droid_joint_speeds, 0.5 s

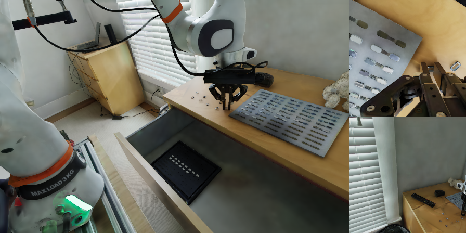R joints -6 24 0 -125 -1 151 -37, 555 -57 14, 0 0 -100, -52 85 -1, 14. Camera 121 -403 407, 40 69 -60, 79 -60 -16

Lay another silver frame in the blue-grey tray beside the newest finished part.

[-0.12, 0.05, -0.08, 0.20, 0.06, -0.16, 0.01, 0.96]
